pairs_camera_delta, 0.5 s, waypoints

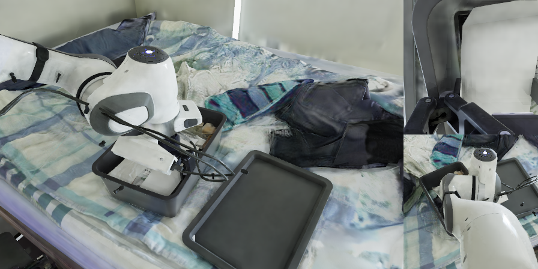R -84 96 727, 2 70 71, -90 -30 32, 80. Camera 657, 0 -76 -65

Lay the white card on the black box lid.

position x=+25 y=-58 z=-62 rotation rx=-0.6 ry=+0.8 rz=+0.8 grip=-40
